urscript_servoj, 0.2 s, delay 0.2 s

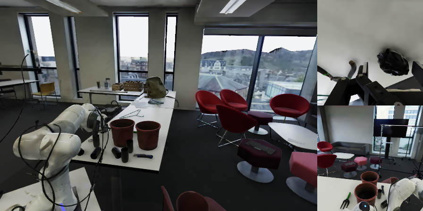R joints 56 76 8 -54 -21 165 1, 423 792 17, 29 51 -81, -94 32 -13, 72. Camera 38 -740 735, 56 78 -28, 82 -57 3
servoj([0.9829, 1.3226, 0.1468, -0.9482, -0.3596, 2.8848, 0.0142])
rq_move(43)

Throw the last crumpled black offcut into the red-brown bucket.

servoj([0.9845, 1.3479, 0.1619, -0.9078, -0.3558, 2.8736, -0.0006])
rq_move(162)
